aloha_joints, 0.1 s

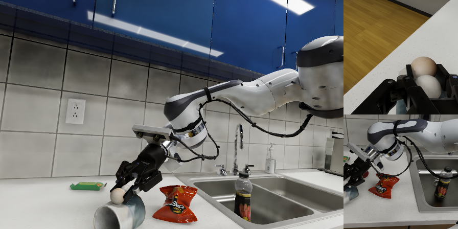R joints -35 59 63 -106 6 120 65, 473 360 109, -51 68 -53, 78 62 4, 39. Camera 31 434 291, 92 -40 6, -40 -91 9
[-0.614, 1.030, 1.105, -1.854, 0.103, 2.100, 1.140, 0.44]

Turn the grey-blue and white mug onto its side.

[-0.592, 1.046, 1.101, -1.811, 0.114, 2.038, 1.167, 0.00]
